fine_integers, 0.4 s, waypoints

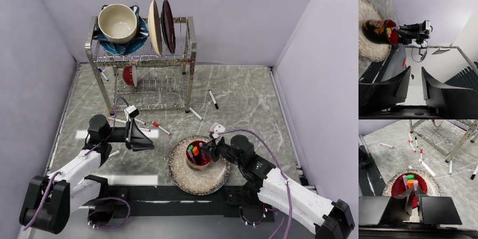R 172 -103 138, 55 77 -33, 81 -59 -2, 10. L 143 99 233, 1 -100 0, 0 0 100, 33. Camera -184 8 956, 51 -2 -86, -1 -100 2
17189,-10308,13806,-19652,-9881,-13770,1040,14326,9859,23281,15691,146,75,3321

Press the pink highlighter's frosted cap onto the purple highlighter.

17587,-9988,13267,-19371,-9815,-14093,0,14325,9859,23271,15691,146,75,3362
